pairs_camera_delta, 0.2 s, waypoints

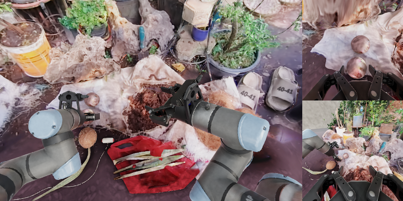R 9 -9 556, -71 -27 65, 60 -71 37, 88. L -293 71 742, -3 3 100, 100 -4 4, 83. Camera 761, 2 -45 -89

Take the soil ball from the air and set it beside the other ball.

R: position x=+0 y=+0 z=+0 rotation rx=+0.0 ry=+0.1 rz=+0.0 | L: position x=+1 y=-2 z=-25 rotation rx=-0.1 ry=+0.0 rz=-0.1 grip=-1
